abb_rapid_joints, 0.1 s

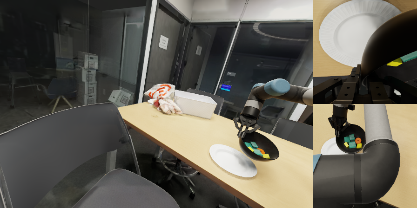R joints -200 -57 63 -68 -78 24, 626 -28 147, -37 35 -86, -72 -69 2, 6. Camera 93 543 442, 93 -15 -33, -10 -98 18
MoveAbsJ [-199.7,-56.6,62.8,-68.2,-78.1,23.8], vmax, fine, tool0;
g_MoveTo 6.2;

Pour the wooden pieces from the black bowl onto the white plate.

MoveAbsJ [-191.5,-61.4,71.5,-90.8,-76.8,23.5], vmax, fine, tool0;
g_MoveTo 0.2;
